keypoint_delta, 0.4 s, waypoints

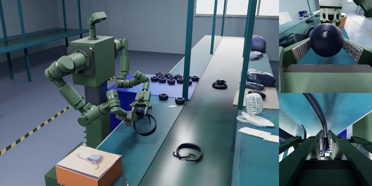R -32 760 1588, 26 54 80, -96 10 24, 12. L -7 746 1631, -19 38 -91, -97 7 23, 80. Camera 866, 0 34 94, 100 0 0

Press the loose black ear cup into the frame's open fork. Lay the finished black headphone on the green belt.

R500500500488502502512499496 L499501497540497489461503509
